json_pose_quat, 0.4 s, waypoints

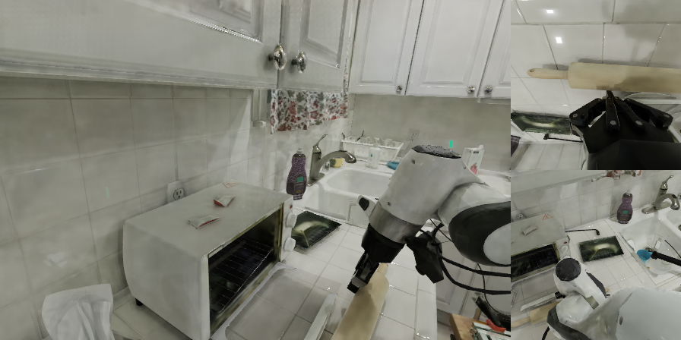R 423 -39 53, 27 -7 -96, 24 97 0, 0. Camera 484 503 471, 31 -90 -29, -94 -34 4
{"arm": {"position": [0.423, -0.039, 0.053], "rotation": [0.141, 0.121, 0.982, -0.018], "gripper": 0.000}}

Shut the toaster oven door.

{"arm": {"position": [0.436, -0.039, 0.034], "rotation": [0.136, 0.120, 0.983, -0.015]}}
